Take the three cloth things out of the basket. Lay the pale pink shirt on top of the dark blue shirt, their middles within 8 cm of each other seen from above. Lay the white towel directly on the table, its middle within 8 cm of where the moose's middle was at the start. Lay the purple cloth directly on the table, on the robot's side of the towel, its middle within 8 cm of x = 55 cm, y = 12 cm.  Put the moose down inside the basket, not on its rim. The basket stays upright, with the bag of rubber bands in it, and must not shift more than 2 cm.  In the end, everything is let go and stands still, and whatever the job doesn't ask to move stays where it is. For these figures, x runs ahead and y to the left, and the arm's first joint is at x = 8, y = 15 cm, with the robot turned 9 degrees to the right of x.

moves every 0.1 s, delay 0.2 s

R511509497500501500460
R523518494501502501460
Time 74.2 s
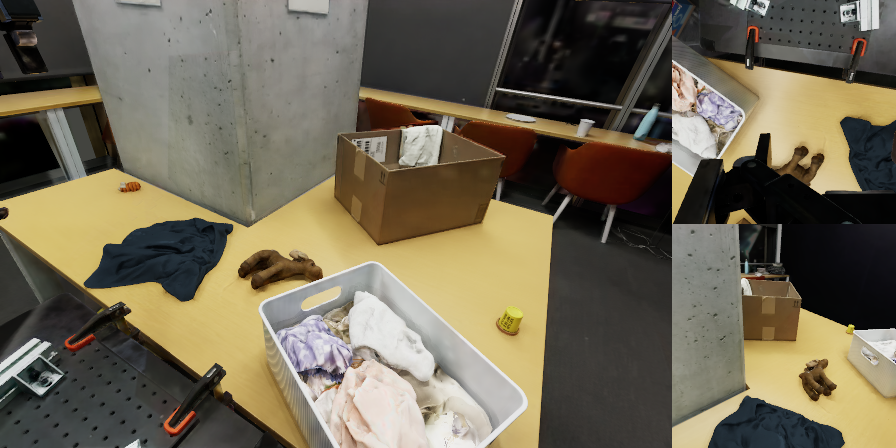C532 R412525347518598493409519537088e366467237

R534526492501503501460
R542530491501503501464
R544532490501502501473
R543531491502502501483
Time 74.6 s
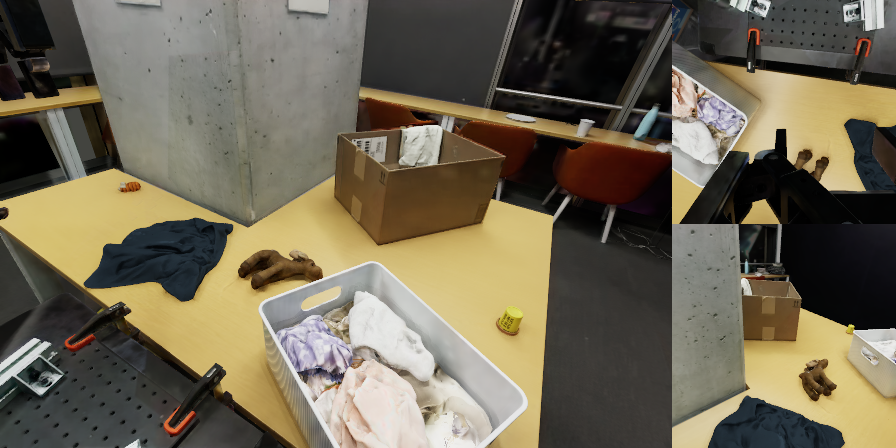C532 R418531345516599493410517540057e367467237

R543530491502502501492
R543530491
R543529491502502500500
R542530491
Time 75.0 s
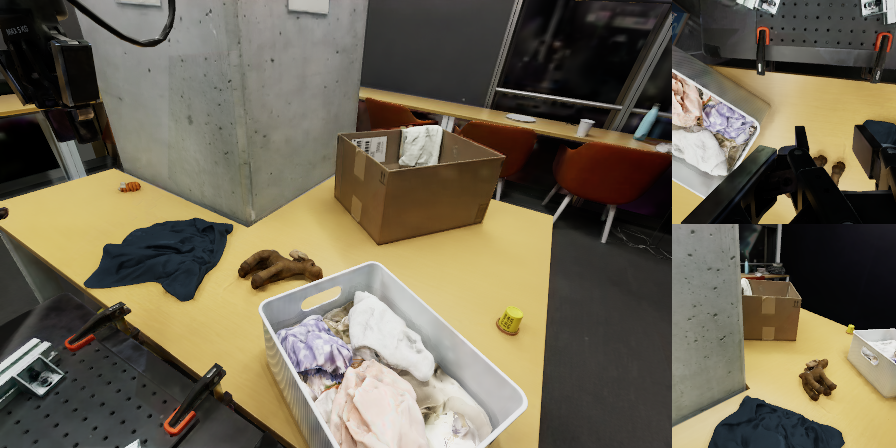C532 R430540342513599493411515544039e368465239

R542530491501502500500
R542530490501502500500
R543530491501502501500
R544530491501502501500
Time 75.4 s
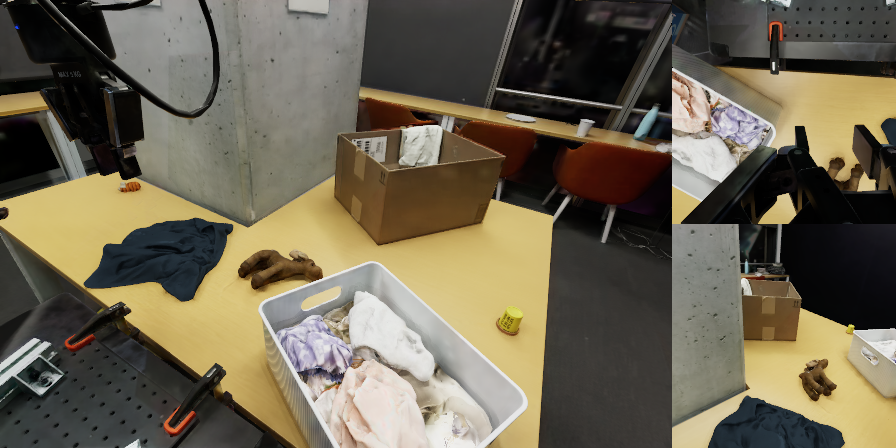C532 R439548340512599494412514546039e370464242

R544530491501502501500
R544531491
R543531491501502500500
R543531491501502500500
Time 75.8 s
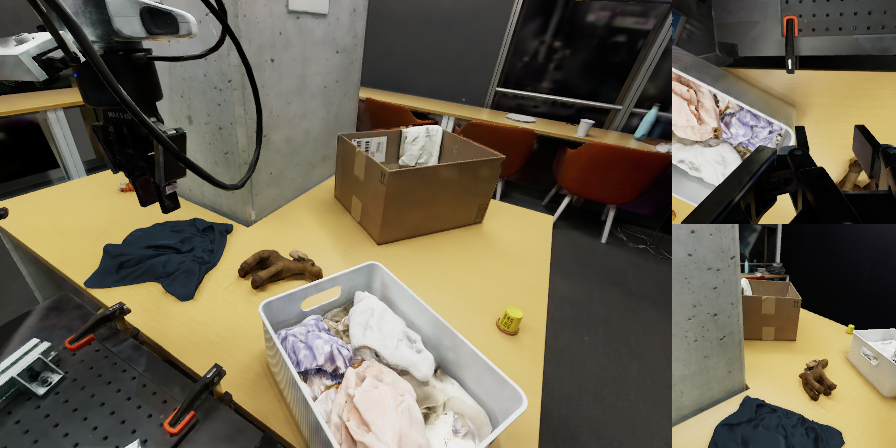C532 R451557337510599494414511550039e374461248

R543531490501502501500
R544531490
R544530490501501501500
R545529491501502500500
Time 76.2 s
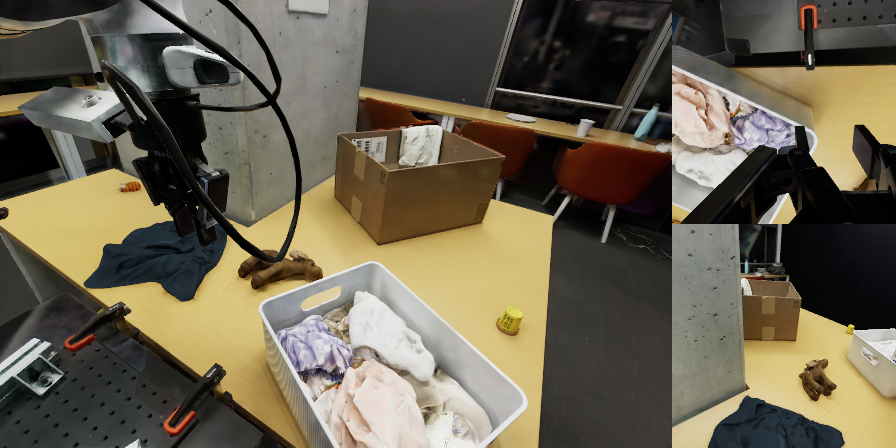C532 R462566335508600495416509553039e380459255

R546528492501502500500
R547528492501502500500
R548529492500502501500
R548529493
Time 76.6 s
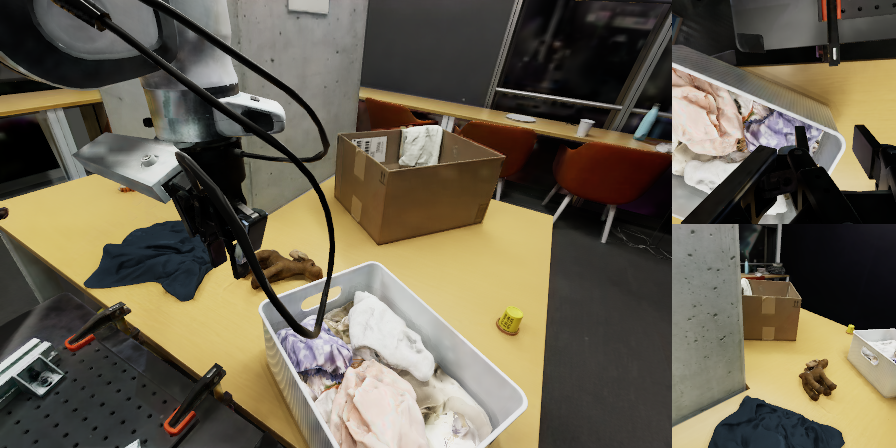C532 R472576331507600497417507555039e388458262

R547530494501502501500
R547530495501502501500
R547530494502503501500
R547530494502503502500
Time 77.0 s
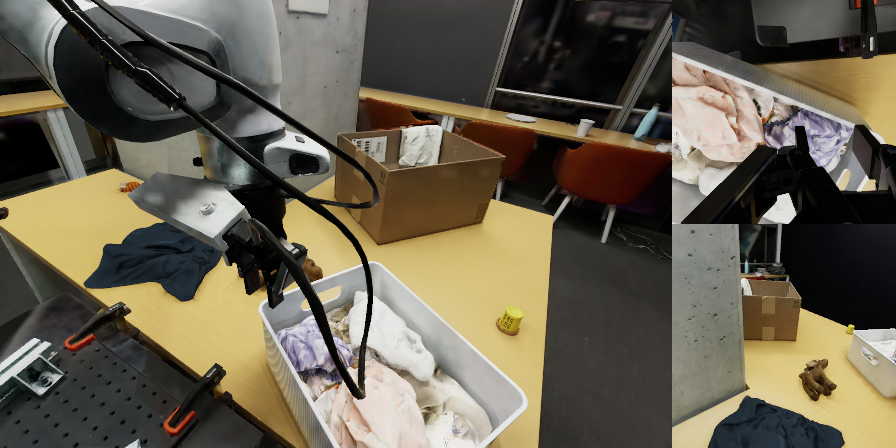C532 R485586328505600496419507558039e399459272

R548530494502503502500
R548531494
R548531494501502501500
R548532494501502501500
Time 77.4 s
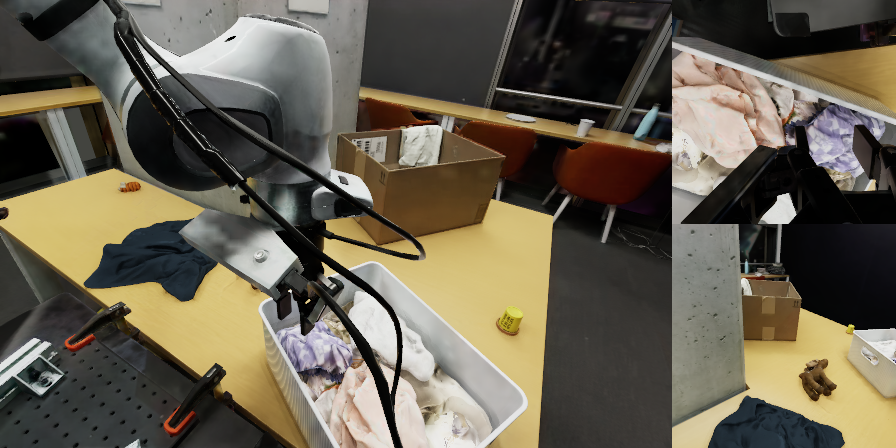C532 R495594326503600498421504561039e408461279

R549531493501502501500
R549531493501502500500
R548530493501502500500
R543527495502502500500
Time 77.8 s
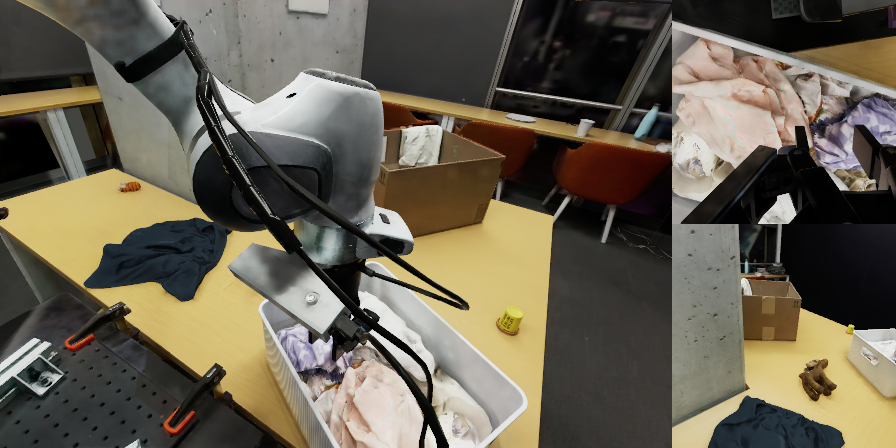C532 R506603323501600498422502563039e418466287

R538523497
R533519499502501500500
R528515501
R521510502
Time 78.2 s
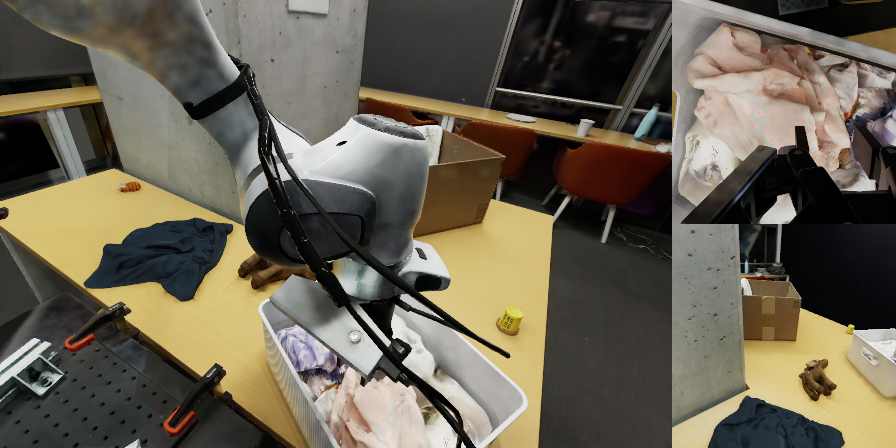C532 R517612320500600498424501565039e428473292

R518507503502500500500
R516506503
R515505502
R514505501502501500500
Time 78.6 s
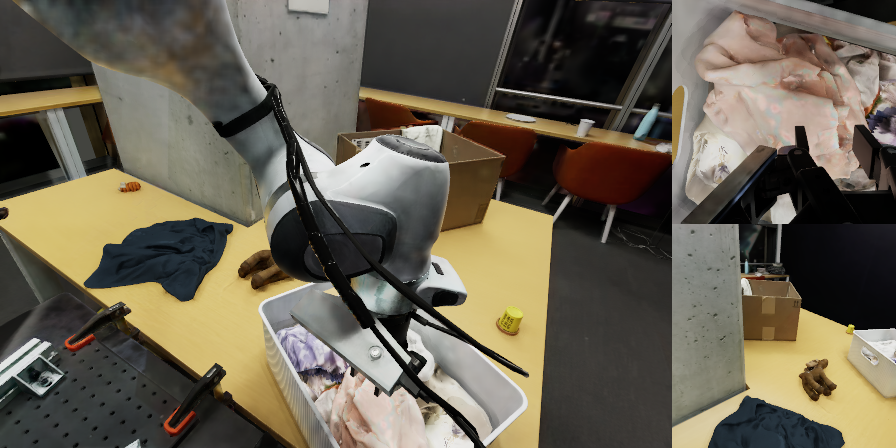C532 R521615319500600498425501566039e432476294

R514505501
R514505501
R512504502
R509502502
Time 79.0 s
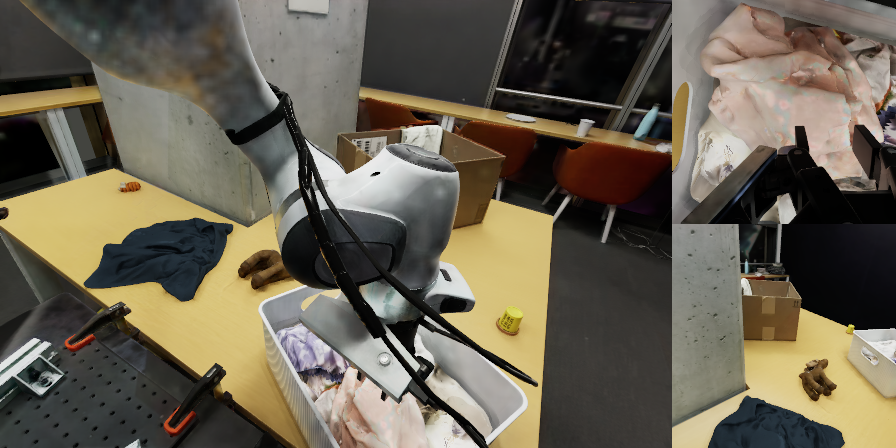C532 R524617319500600498426501567039e435478295

R507500503
R506499503
R505498503
R505498502
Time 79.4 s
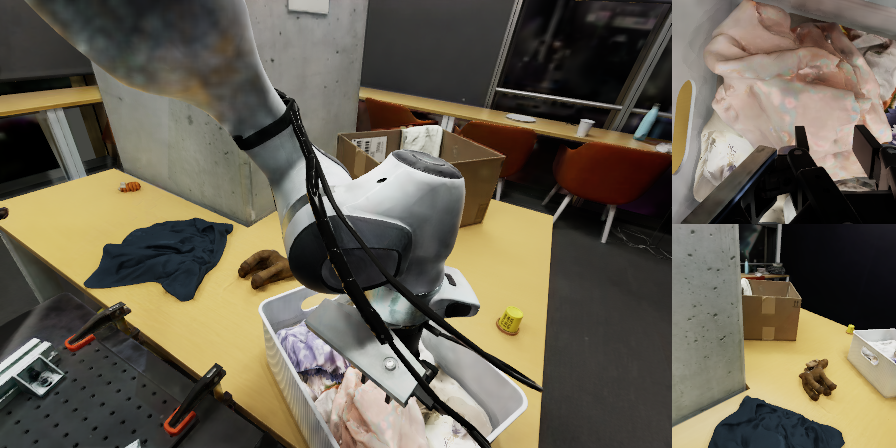C532 R525617319500600498426501567039e436479295

R504499501
R503500501
hold
hold
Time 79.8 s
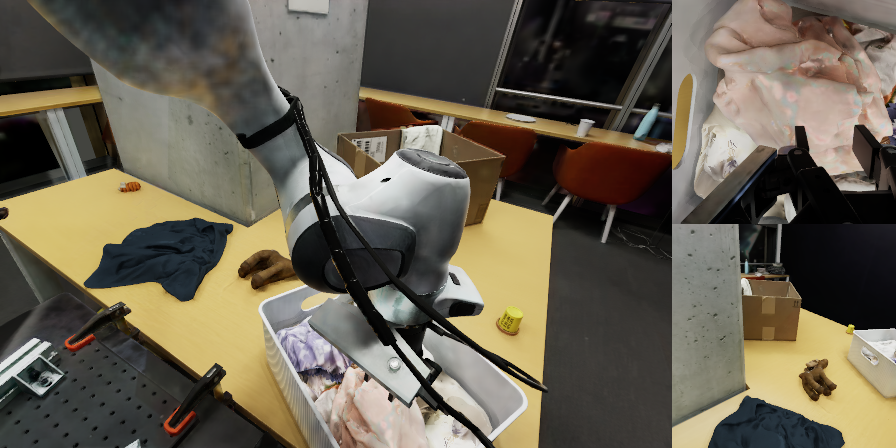C532 R526617319500600500426500567039e436479295

hold
hold
hold
hold
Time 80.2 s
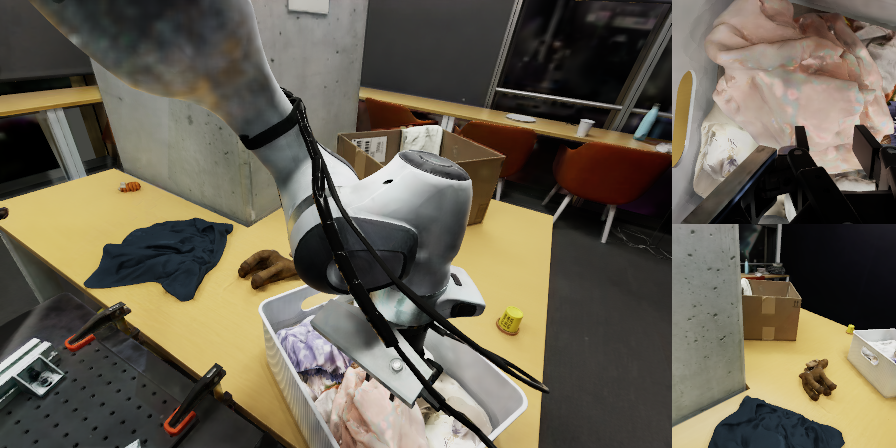C532 R526617320500600500425500567039e437480295

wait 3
R498512500
R498524501500499500500
R498532501
R501535501
R504530501
R506523501
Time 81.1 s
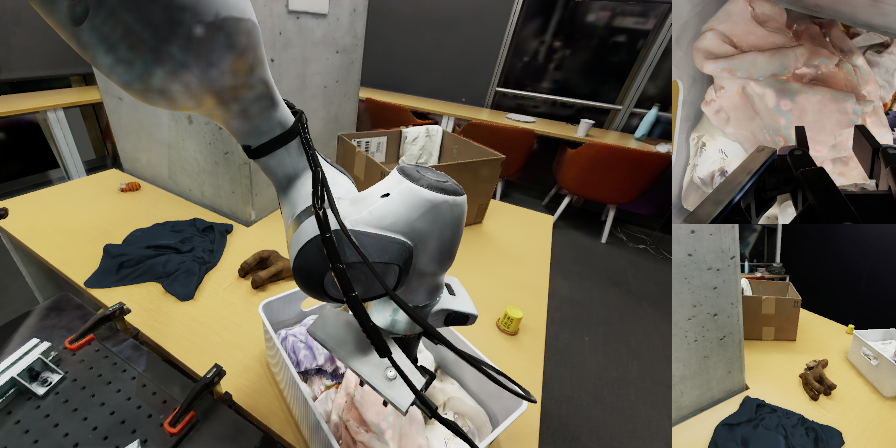C532 R524622320498600500425499566039e438481296

R507515502
R507510502
R506509501
R506509501
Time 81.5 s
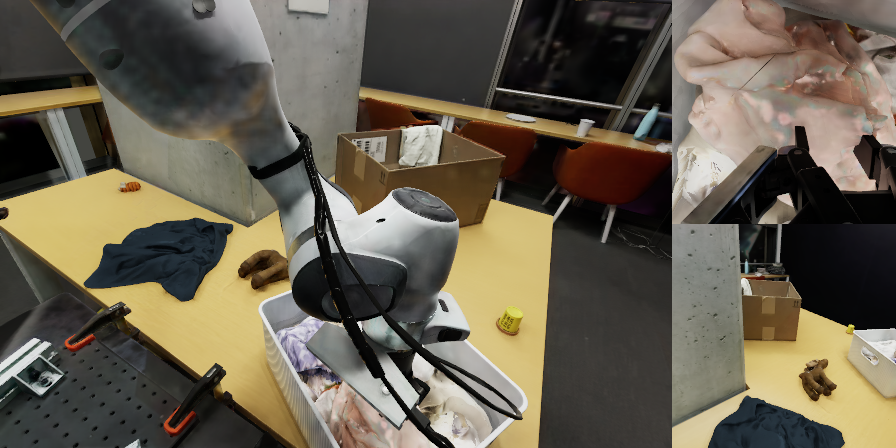C532 R524628320497600499425498566039e441485297

R506508501501499497460
R506508501501499497460
R505509501500499498463
R503510501500500498473
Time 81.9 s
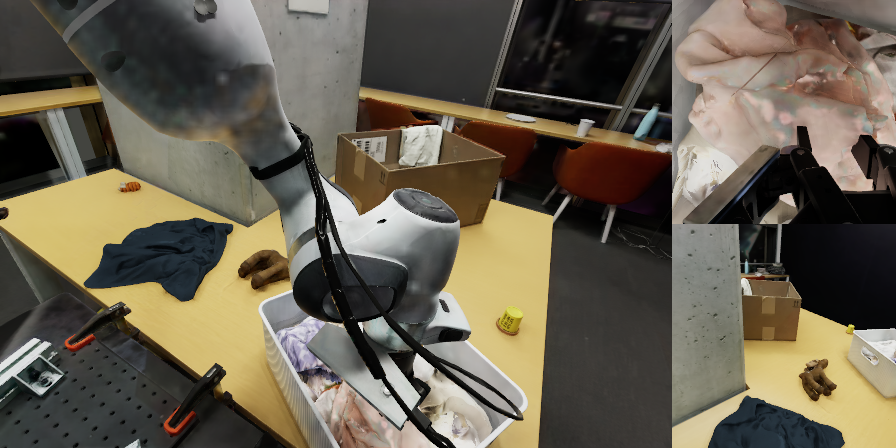C532 R525628320498600500425498566032e441485297

R501510501500500498482
R500508500500500499490
R500507500500500499490
R500506500500500499490
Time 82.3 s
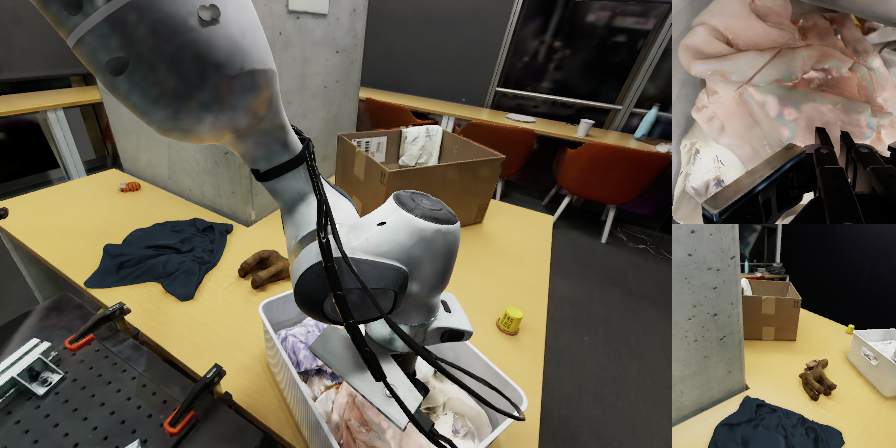C532 R526629320499600500425499566010e442485297

R500506500
R500506500
R500506500
R499506500
R499482500
R499457500
R499433500
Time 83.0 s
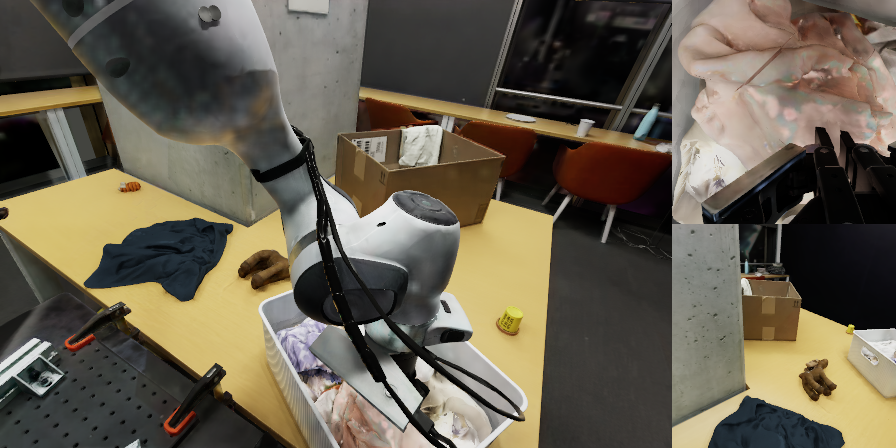C532 R526629320499600500425499566010e441485297

R497413498
R494426496
R492424494
R489425493497501501490
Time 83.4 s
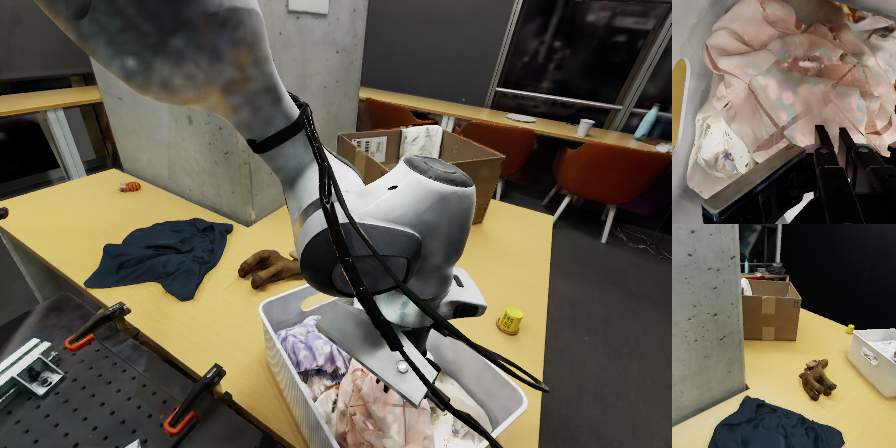C532 R528616321500600502424499565010e437480294

R488444493497501501490
R490460493497502501490
R491477493497502500490
R491488492496502500490
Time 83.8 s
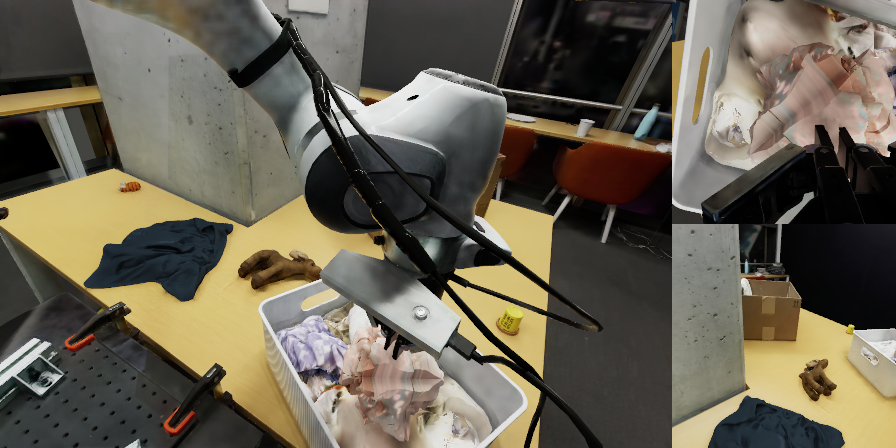C532 R528598322500600503424498564010e430473290

R491492492496502501490
R492492492497502501490
R493491494
R495492496
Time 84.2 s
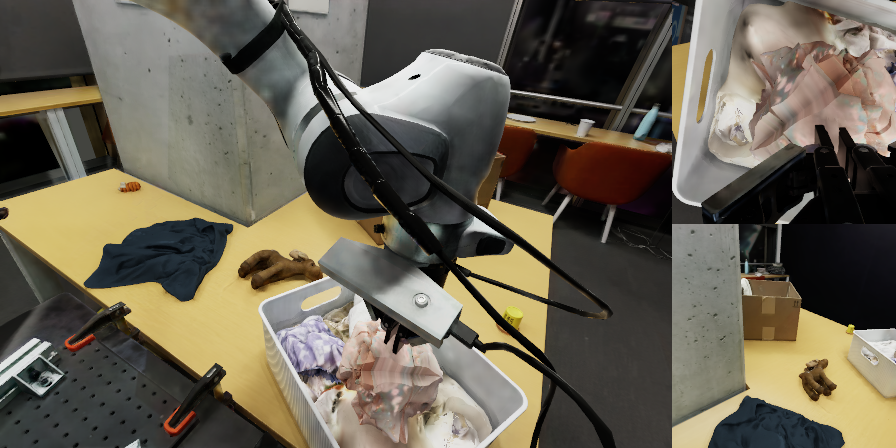C532 R527596321500600501424499565010e428472289

R495493498
R496496499
R498499500
hold
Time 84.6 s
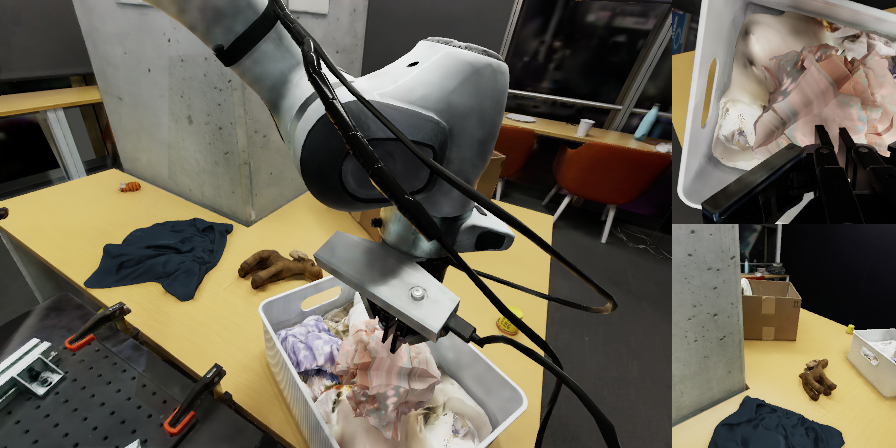C532 R526594320499600500425499566010e427470288

R501502500
R502502500
R502501500
R502501501
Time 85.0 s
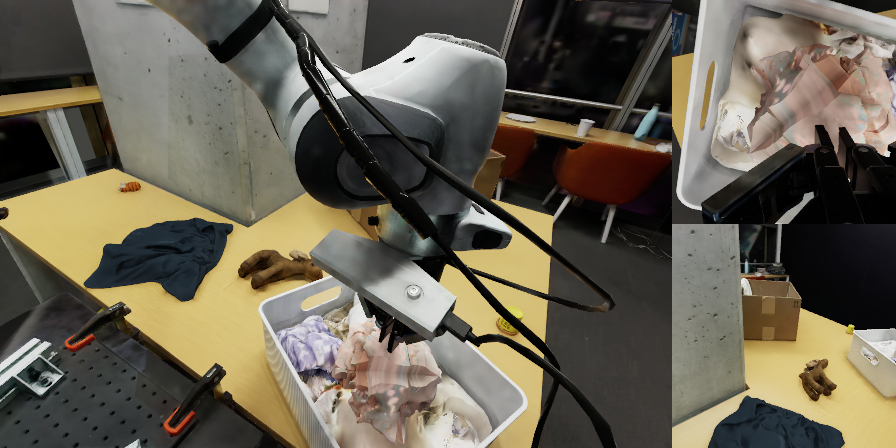C532 R525594320499600500425499566010e426470288

R502501501
R502501501
R502501501
R502501501
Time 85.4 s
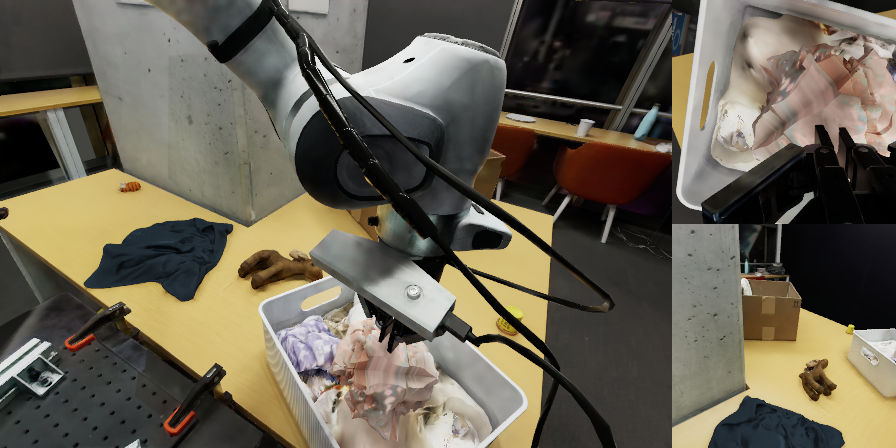C532 R525594320499600500425499566010e426470288

R502501501
R503501501
R503501501
R490486511500497499490
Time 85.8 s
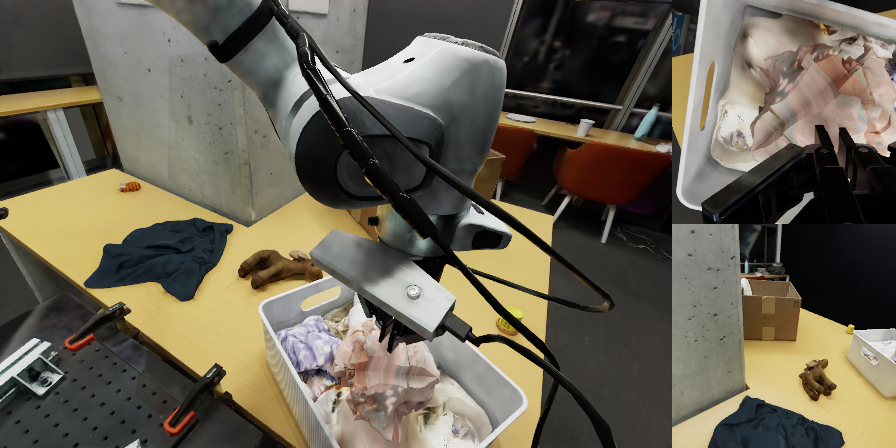C532 R525594320499600500425499566010e426470288

R478471522500495499490
R465457532500493499490
R454447537500492500490
R451450533500493501490
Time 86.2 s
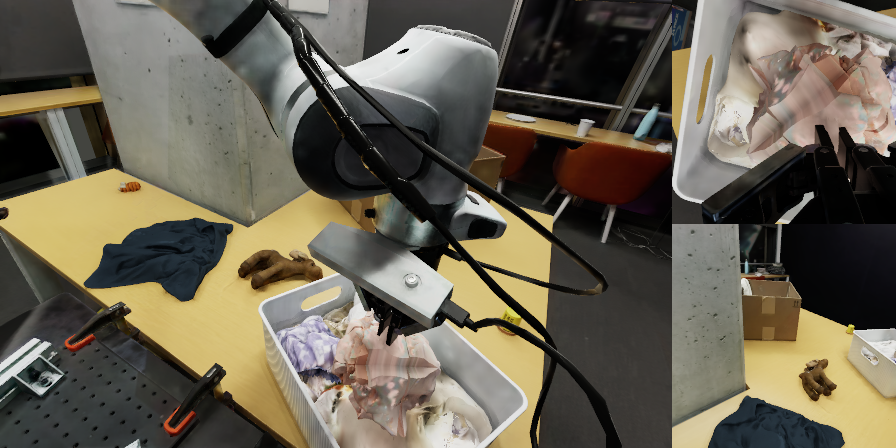C532 R524591323500600500423500564010e424469288

R452458528501494501490
R455467522500495501490
R456478521500495501490
R456484523500495501490
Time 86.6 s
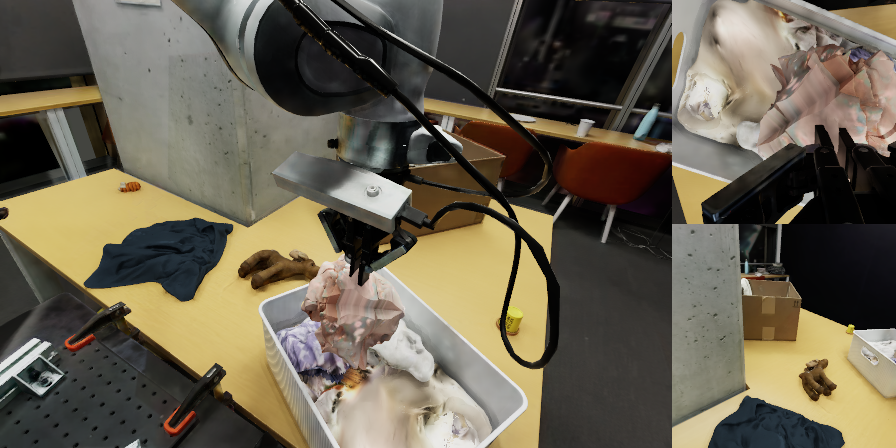C532 R512576336500600500418500557010e414464285

R456487525500495501490
R455491526499495500490
R455493526499495500490
R455495526499495500490
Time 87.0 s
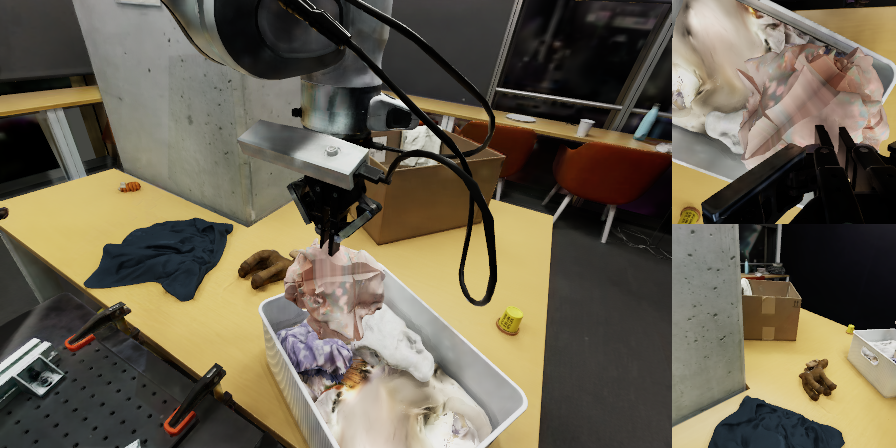C532 R502572344500600500415500553010e409462283

R455496525500495500490
R456497525500495500490
R457497524500495500490
R458497525500495500490
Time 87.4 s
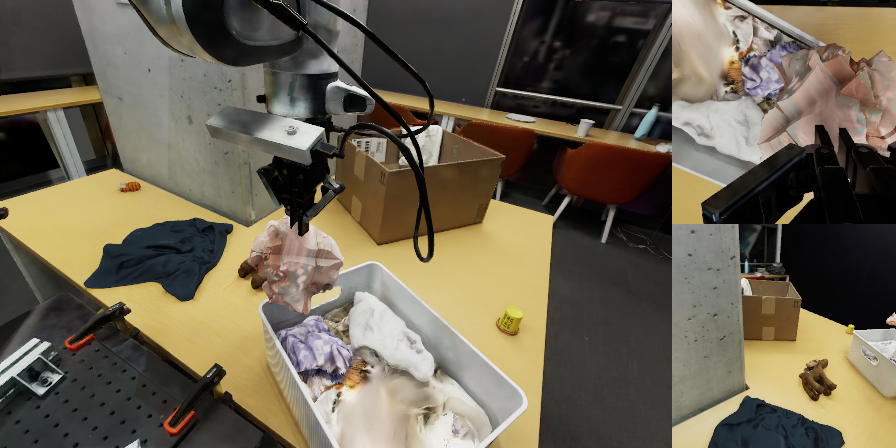C532 R489572355499600500412500547010e405461282

R459498526500495500490
R460498526500495499490
R460501526500495499490
R460502527500495499490
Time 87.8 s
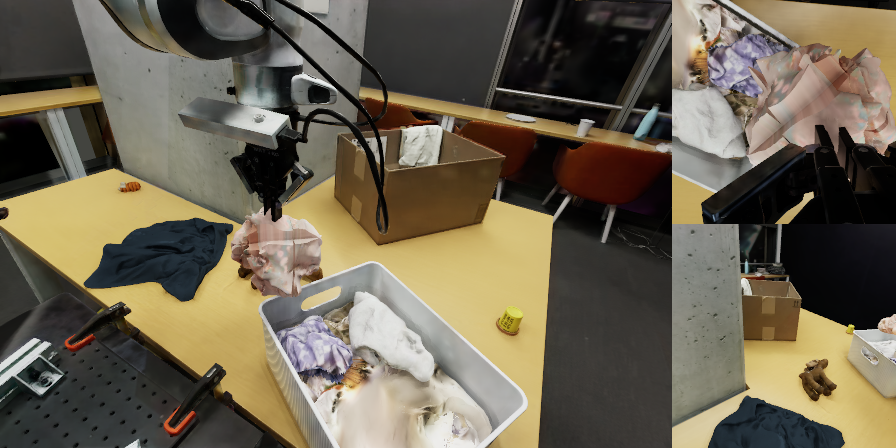C532 R479572363499600500409499542010e403460283

R461504527500496499490
R463507527500496499490
R464511528501495499490
R466514529501495499490
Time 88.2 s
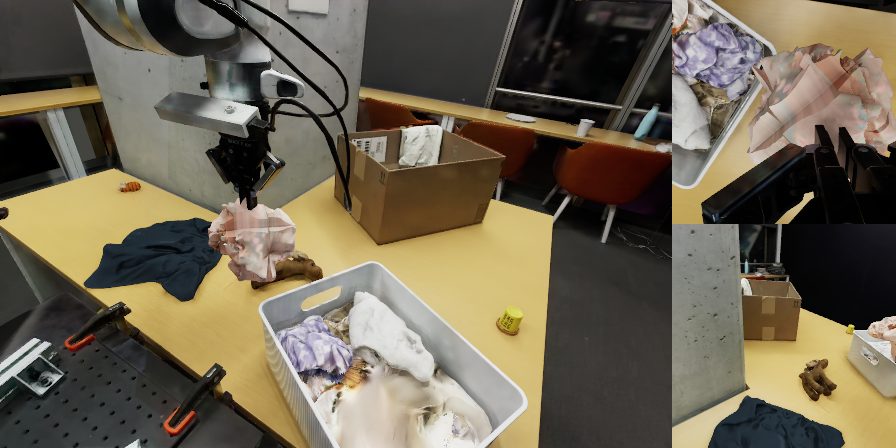C532 R467573372499600499407499537009e401460284

R466517530501495499490
R466519531501495499490
R467519531501496499490
R468519531501496499490
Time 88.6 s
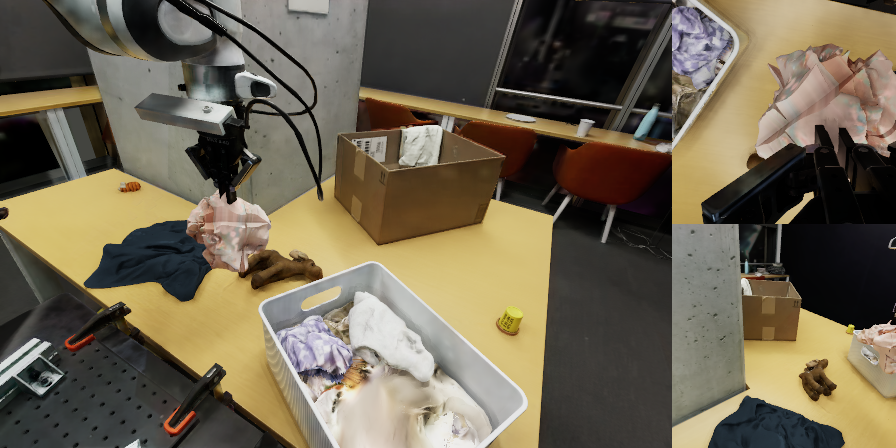C532 R455576381499600499405499531009e400461287

R468518532500495499490
R469517533500495499490
R469517535501495499490
R469517537501495499490
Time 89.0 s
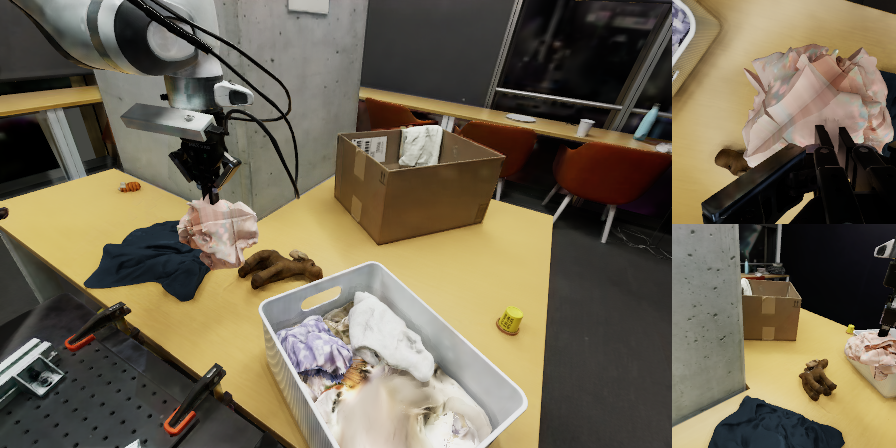C532 R444581389499600499404499526009e400462292

R469518537501496499490
R469518537501496500490
R469518537501495500490
R469518537501495500490
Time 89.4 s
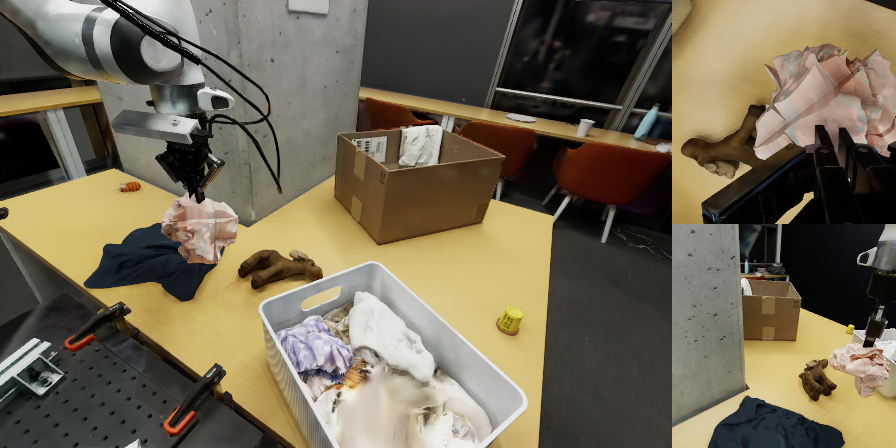C532 R433587399500600499402500520009e401465299

R469518538501495499490
R468518538501496500490
R467518538501496500490
R467518539501496500490
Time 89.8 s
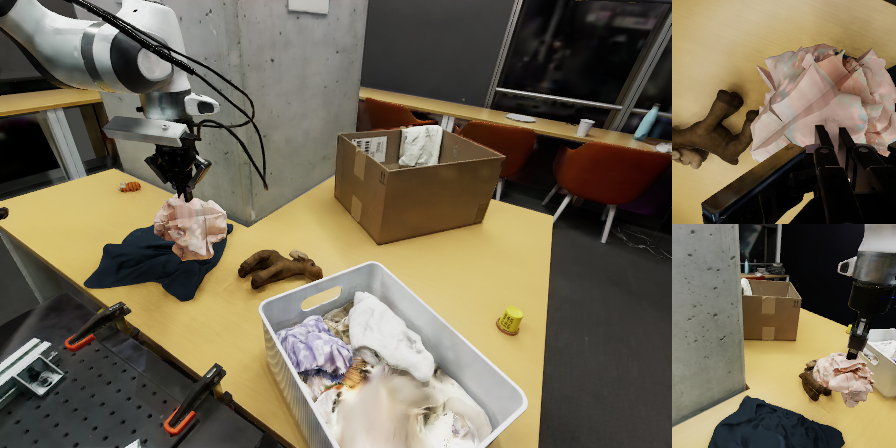C532 R423592408500600499401500514009e401468306

R468518539501495500490
R468518539501495500490
R467519539501495500490
R467519539501496500490
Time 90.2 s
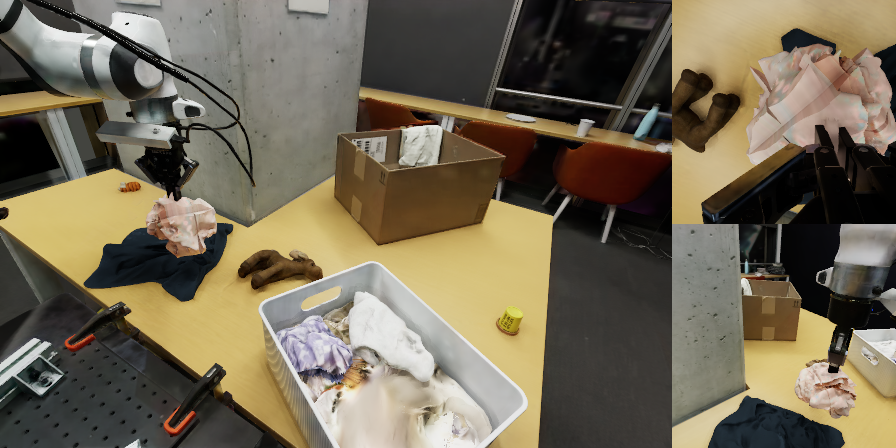C532 R412596417500600499400500509009e400473313

R467519538500496500490
R468522538500496500490
R469526536500496500490
R470528535500496500490
